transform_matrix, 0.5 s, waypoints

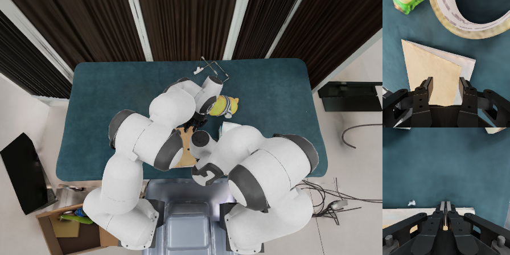R 289 -26 23, 1 0 -100, -100 -10 -1, 1. L 427 22 51, -40 33 -86, 22 -87 -44, 41. Camera 31 -1 1169, 34 2 -94, 4 -100 0
right matrix: 0.099 -0.995 0.012 0.289 -0.995 -0.099 -0.005 -0.026 0.006 -0.012 -1.000 0.023; gripper: 0.001
left matrix: 0.889 0.220 -0.401 0.427 0.363 -0.873 0.326 0.022 -0.279 -0.435 -0.856 0.051; gripper: 0.041

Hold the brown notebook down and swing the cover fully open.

right matrix: 0.095 -0.995 -0.002 0.288 -0.995 -0.095 -0.008 -0.028 0.007 0.003 -1.000 0.017; gripper: 0.000
left matrix: 0.868 0.216 -0.446 0.427 0.426 -0.787 0.446 0.050 -0.255 -0.578 -0.775 0.091
